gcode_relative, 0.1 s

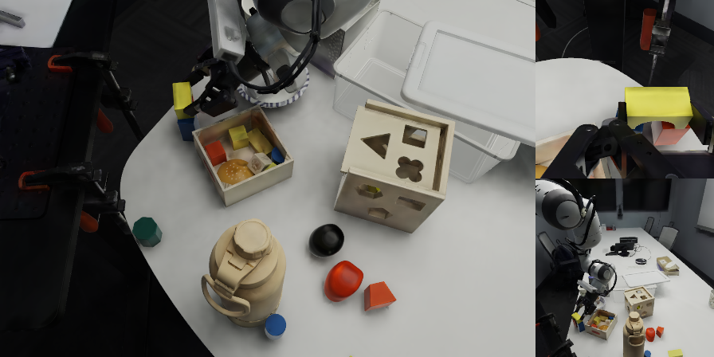R 328 79 85, -78 -7 -62, -8 100 0, 60. Camera 432 -387 663, 4 45 -89, 100 -7 1

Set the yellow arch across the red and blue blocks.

G91 G1 X0.0 Y0.0 Z0.0 A0.0 B0.0 C0.0 S79.8
